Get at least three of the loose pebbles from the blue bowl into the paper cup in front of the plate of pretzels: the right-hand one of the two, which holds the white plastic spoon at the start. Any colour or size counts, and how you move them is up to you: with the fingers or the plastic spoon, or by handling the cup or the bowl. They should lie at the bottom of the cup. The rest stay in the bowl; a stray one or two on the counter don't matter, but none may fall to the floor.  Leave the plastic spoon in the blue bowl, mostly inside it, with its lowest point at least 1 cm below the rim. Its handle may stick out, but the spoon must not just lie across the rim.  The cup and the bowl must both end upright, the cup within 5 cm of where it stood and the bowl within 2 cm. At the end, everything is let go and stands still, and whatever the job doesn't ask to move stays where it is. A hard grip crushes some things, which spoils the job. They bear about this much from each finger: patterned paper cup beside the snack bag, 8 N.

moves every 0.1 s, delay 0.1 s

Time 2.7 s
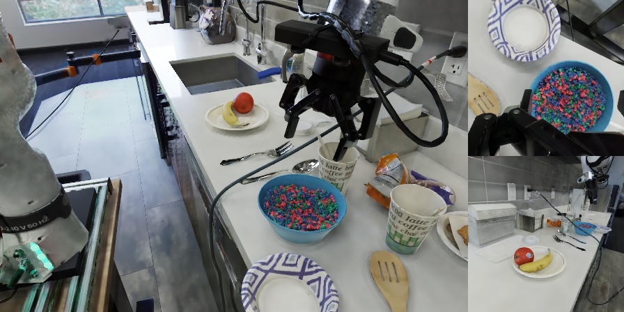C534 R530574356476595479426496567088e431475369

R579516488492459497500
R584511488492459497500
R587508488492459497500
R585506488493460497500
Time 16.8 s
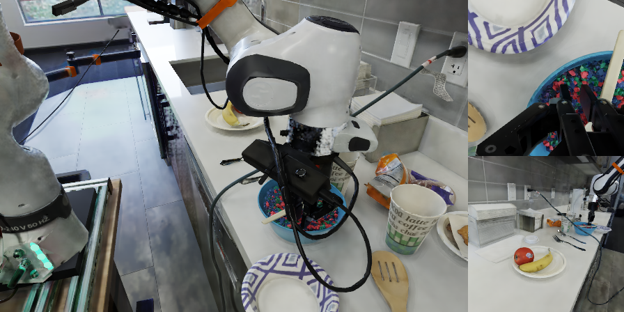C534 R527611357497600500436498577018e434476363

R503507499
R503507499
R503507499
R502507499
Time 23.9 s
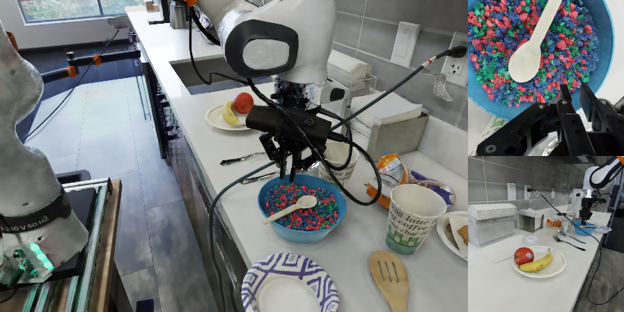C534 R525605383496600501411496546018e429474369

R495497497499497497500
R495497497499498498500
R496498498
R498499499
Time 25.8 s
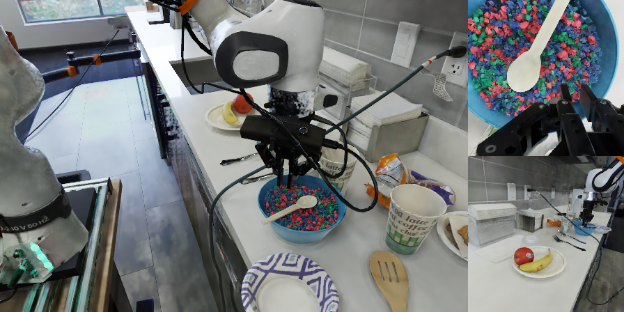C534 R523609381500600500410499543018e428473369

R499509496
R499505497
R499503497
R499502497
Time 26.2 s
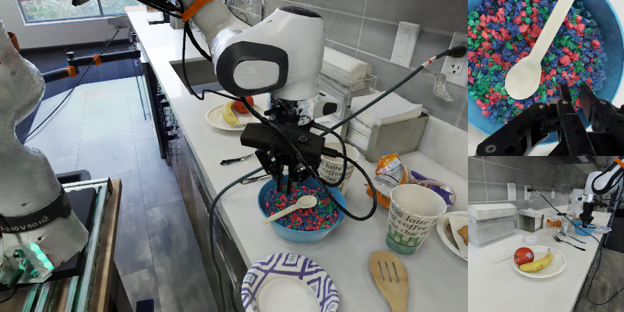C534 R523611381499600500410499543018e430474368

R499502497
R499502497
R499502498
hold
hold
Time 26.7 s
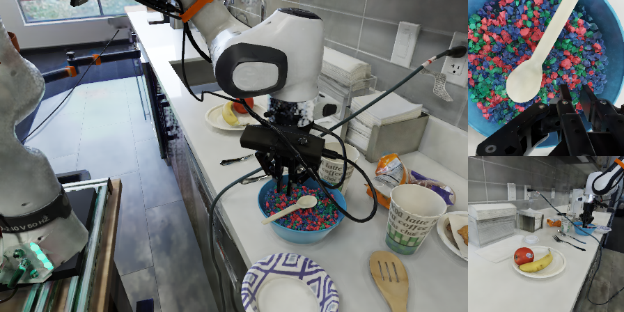C534 R523612380500600500410500543018e430474368

hold
hold
R499500501500501500483
R499500501500501500483
R499500501500501500486
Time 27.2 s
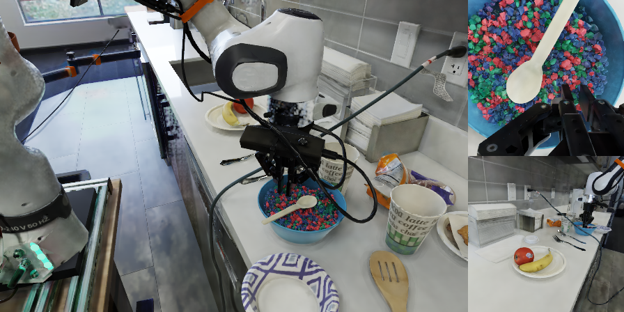C534 R523612379500600500410500543010e430474368

R500500501500501500494
R500499501500501500494
R500499501500501500494
hold
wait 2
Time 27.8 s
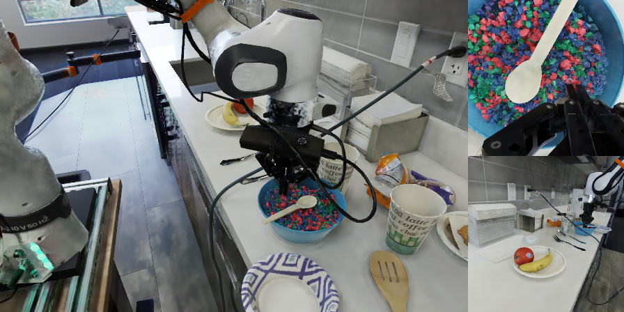C534 R523612380500600500410500543006e430474368

hold
R501487500
R502475500
R521461490
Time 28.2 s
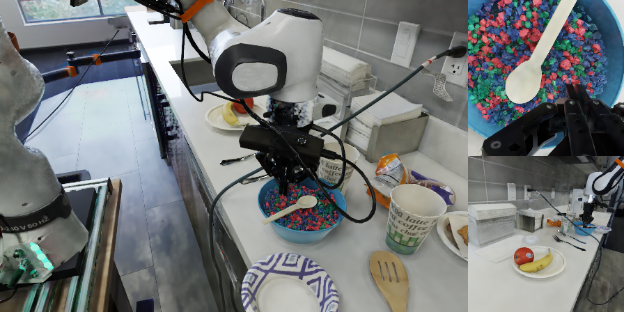C534 R523612380500600500410500543006e430474368

R538449480
R558450469
R570457461
R578468458500498503495
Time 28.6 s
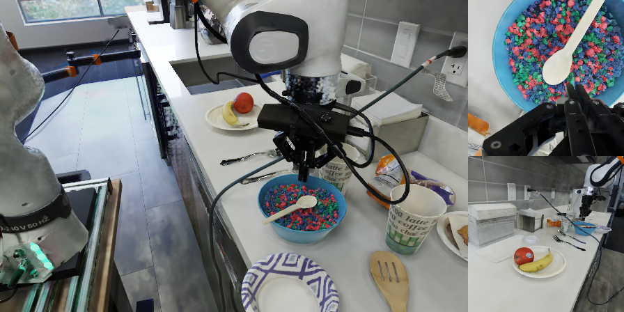C534 R534598375503600500411503545006e430474367

R583477457500497504495
R586483458501497505495
R588485459501497505495
R579503464501497504495
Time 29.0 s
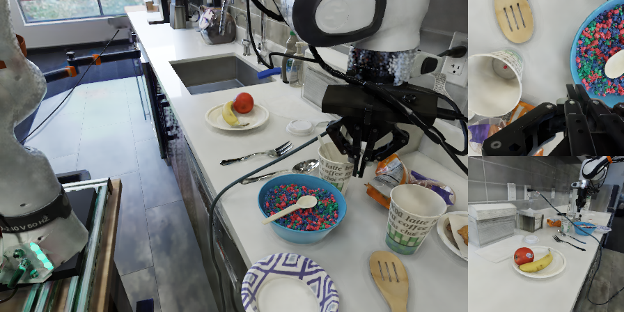C534 R553589364503600499411503545006e439479365

R569521470501497504495
R547541481502497504495
R529551490502498504495
R515547496502498503495
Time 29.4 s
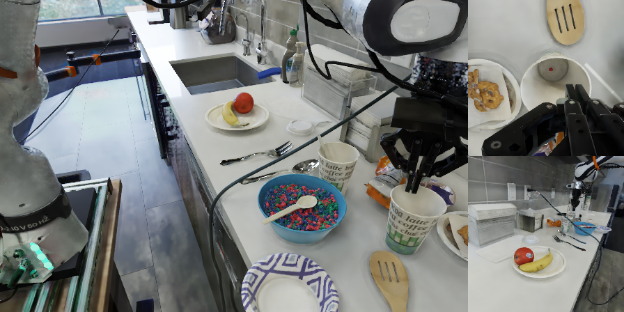C534 R573593354502600498411502545006e456493362

R510537498502498502495
R508520498502498500495
R507508498502498500495
R506501498502498499495
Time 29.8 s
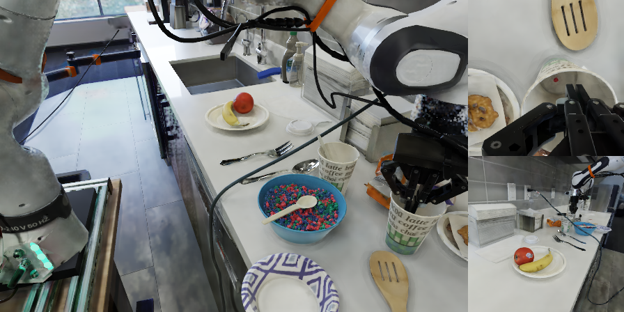C534 R574604353499600498411500545006e462499362

R506499498502498499495
R505499498502498500495
R504500498502498500495
R503501498
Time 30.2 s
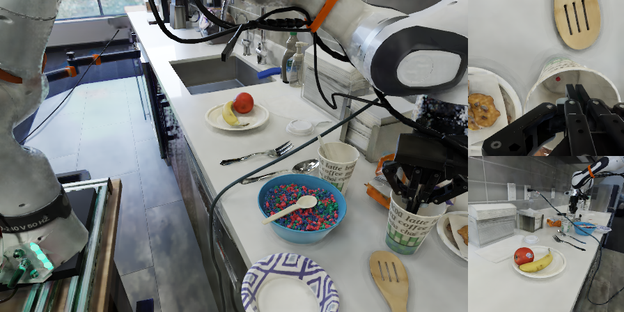C534 R575604353500600498410501544006e462499362

R502502499
R501502501
R500501503
R499500504
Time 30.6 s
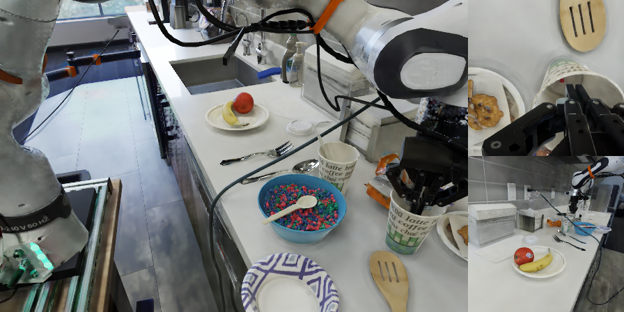C534 R576604352500600499410501543006e463500361

R498499503
R498499502
R498499500
R498499500
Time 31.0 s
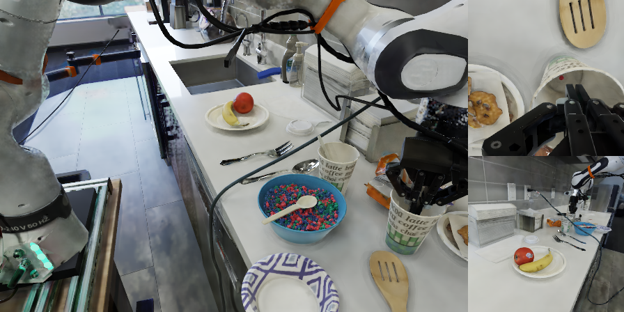C534 R576605353500600500410500543006e463500361

hold
hold
hold
R499499500500500500514
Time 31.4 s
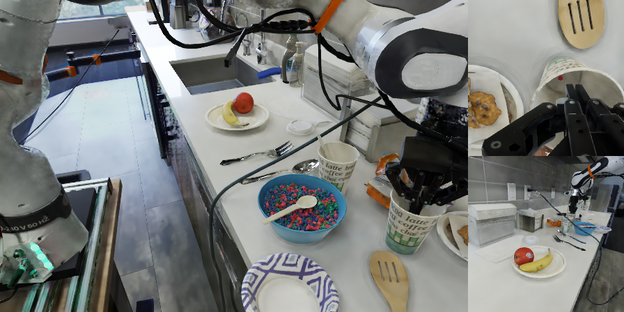C534 R576604353500600500410500543006e463500361

R499499500500500500513
R499487500500500500512
R499475500
R490454506
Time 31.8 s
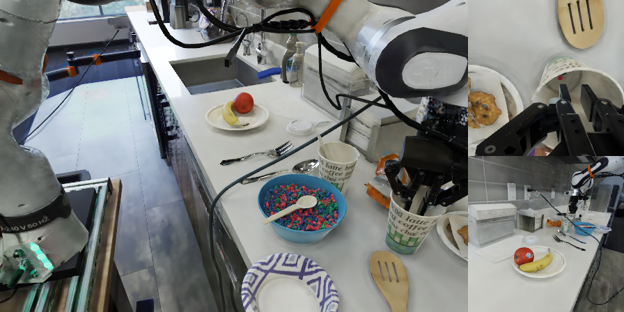C534 R576604353499600500410499543019e462500361

R480436512
R457452527
R437475539
R418502548
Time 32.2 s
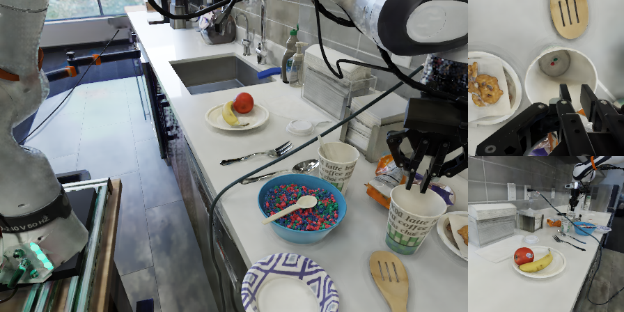C534 R575591355500600501409500542018e458495362

R410519552
R407525551498502498500
R406524549498502497500
R411522543498502497500
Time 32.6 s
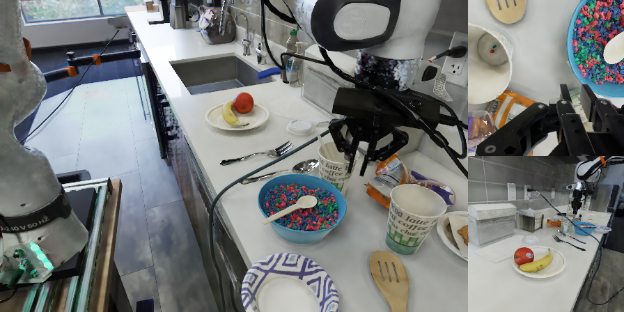C534 R552594373497600501409496542018e444482367

R417521538498502496500
R440521523498502496500
R460522511499502496500
R479514501499502496500
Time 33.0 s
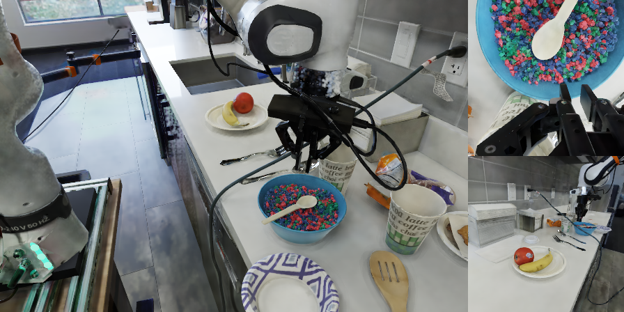C534 R531602386496600501409496542018e433476370

R490508497499502496500
R495502497499502496500
R498499497499502496500
R498498497499502496500
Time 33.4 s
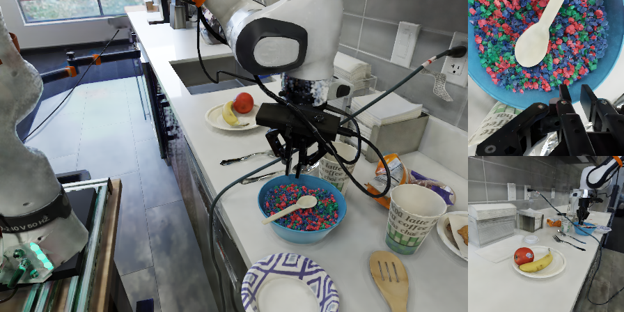C534 R528605386496600501409496542018e432475370

R498498497499502496500
R496498497499501497500
R496498497
R497498498
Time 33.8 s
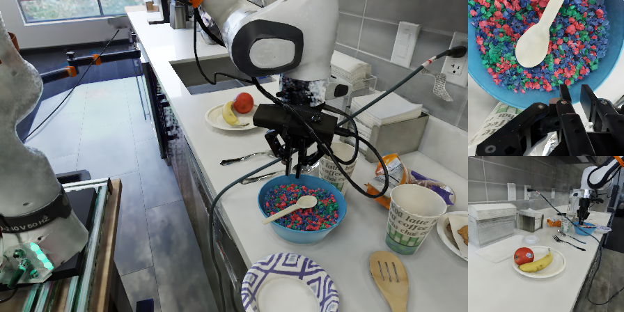C534 R528605386499600501410498543018e431475370

R499498499
hold
hold
R502501500
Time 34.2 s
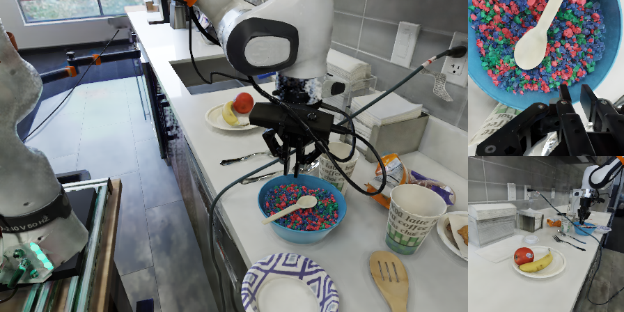C534 R527604386500600500410500543018e429474370

R502502500
R502502500
R502502500
R502502500
R502502500
R502502500
R500510498
R500518496
R499522494
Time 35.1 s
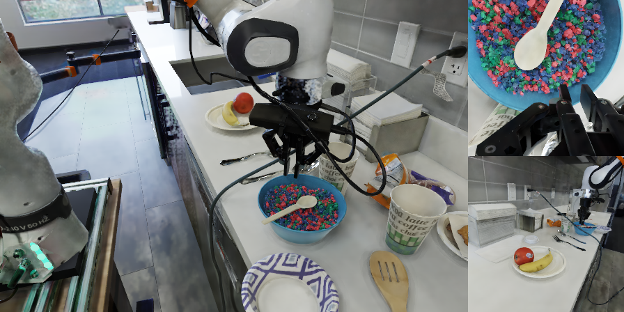C534 R527605385500600500410500543018e430474370

R498524494
R498520494
R498514496
R499508497
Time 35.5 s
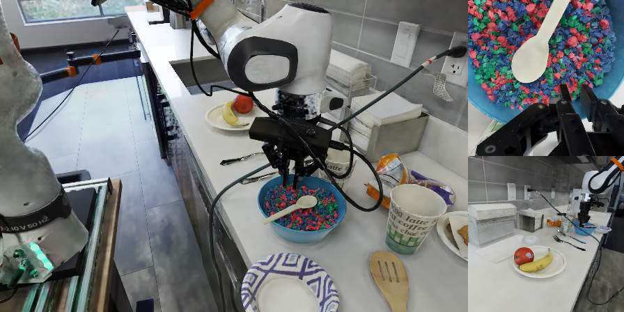C534 R527610384499600500410499544018e433475370

R499503498
R499501498
R499501498
R499501498
R499501498
R499501498
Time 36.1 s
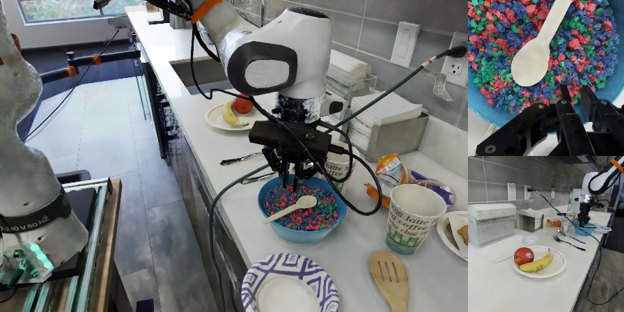C534 R527612384499600500410499544018e434476370

R499501498
R499501498
R499501498
R499501499
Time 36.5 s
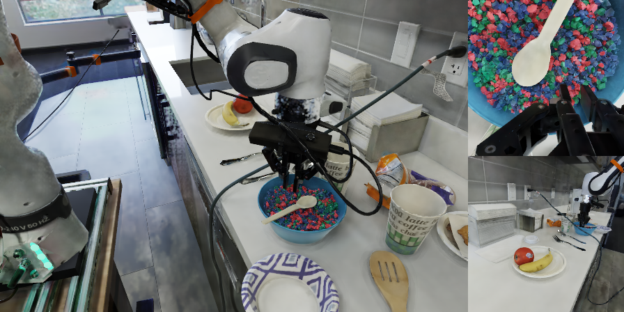C534 R527612384500600500410500543018e434476370

R499500499
hold
hold
hold
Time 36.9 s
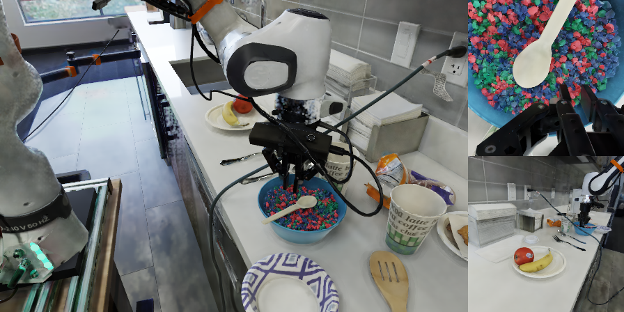C534 R527612383500600500410500543018e434476370

hold
R499500502
R499500502
R499500502500500500482
R499500502500500500482
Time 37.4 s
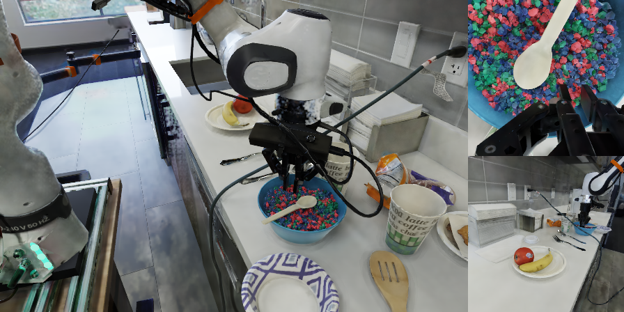C534 R527612383500600500410500543017e434476370

R499500501500500500485
R501499501500501500494
R501499500500501500494
R501499500500501500494
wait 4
R501487500
R501475500
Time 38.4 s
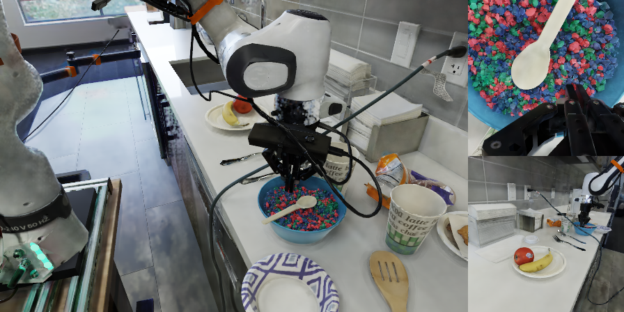C534 R526613383499600500410499543006e434476370

R519459490
R535447480
R555449468
R568457460
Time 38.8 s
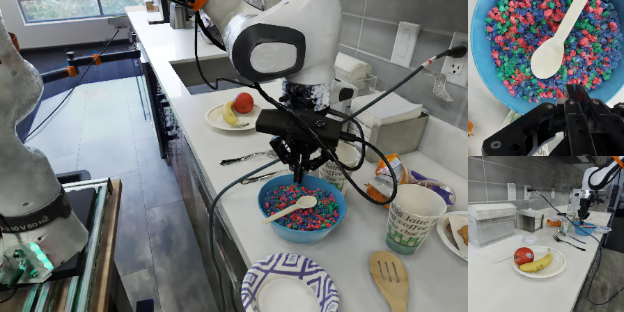C534 R532603380501600500411501545006e432475369

R575468455
R581477455500498503494
R584484457500497503494
R586486459501497504494
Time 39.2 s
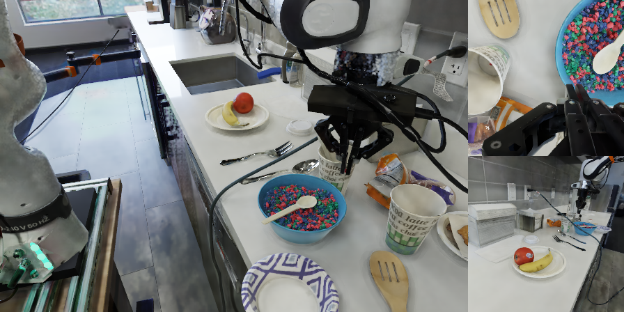C534 R552589366503600499411503546006e439479366

R577505466501497504494
R568523472501497503494
R547542485501497503494
R529553495501497503494
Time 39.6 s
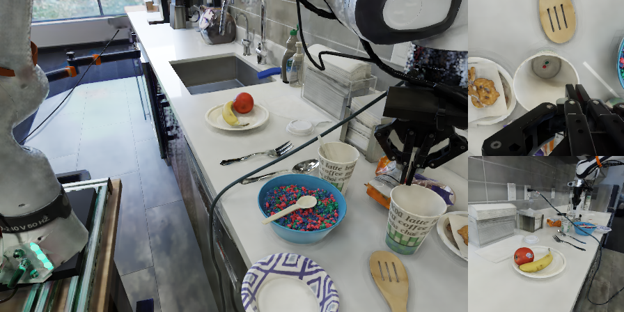C534 R571589354502600499411503545006e453490362

R516549502501498503494
R512539504
R511522504
R510510504
